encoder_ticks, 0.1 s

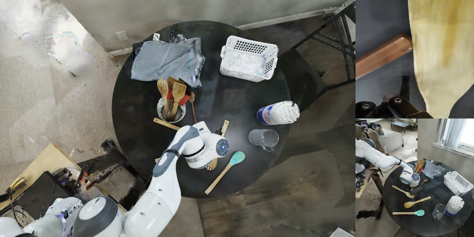R joints -38 76 27 -64 -14 122 -127, 652 -186 12, -12 32 -94, -94 -33 1, 69. Camera 620 -129 1005, 6 5 -100, 66 -75 0
1612,2917,2357,1321,1890,3434,601,69

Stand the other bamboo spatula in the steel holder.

1613,2922,2358,1331,1888,3433,595,69
